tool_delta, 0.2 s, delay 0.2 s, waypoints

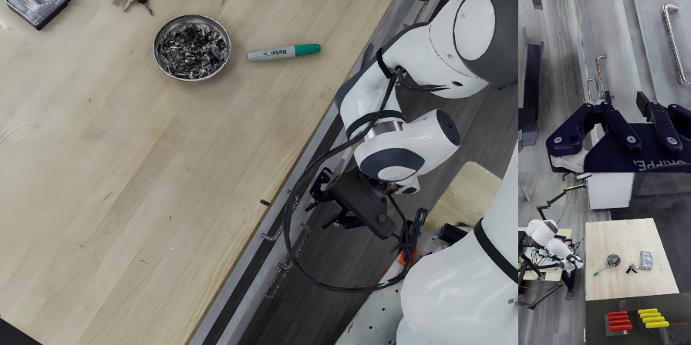R 120 1232 402, -56 81 -19, -71 -35 61, 44. Camera 1057, 0 93 37, 100 0 0

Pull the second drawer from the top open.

R497526512502498501501
